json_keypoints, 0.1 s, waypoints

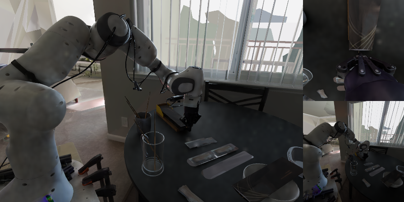R 691 69 39, 1 1 -100, 99 -15 1, 0. Camera 52 -504 562, 51 76 -39, 83 -56 1
{"arm": {"points": [689.9, 67.1, 159.4, 681.4, 70.3, 39.3, 701.2, 67.3, 39.5]}}

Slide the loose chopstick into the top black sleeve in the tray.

{"arm": {"points": [690.7, 71.5, 162.2, 680.8, 73.2, 42.2, 700.6, 70.2, 42.2]}}
